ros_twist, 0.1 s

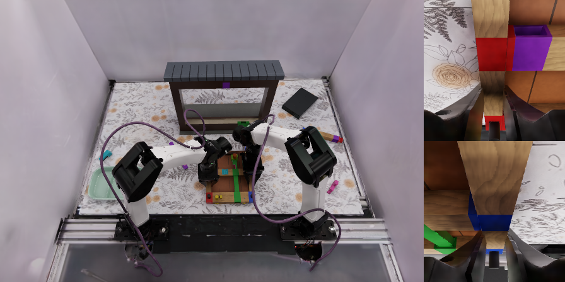R 187 -113 21, -26 0 -96, 1 -100 -1, 20. L 181 57 23, 8 -1 -100, 1 -100 1, 20. Camera -179 23 949, 51 2 -86, 0 -100 -2

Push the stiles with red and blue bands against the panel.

right_twist: {linear: {x: 0.000, y: 0.000, z: 0.000}, angular: {x: 0.00, y: 0.00, z: 0.00}}
right_gripper: {position: 0.000}
left_twist: {linear: {x: 0.003, y: 0.002, z: 0.004}, angular: {x: 0.00, y: 0.00, z: 0.00}}
left_gripper: {position: 0.033}
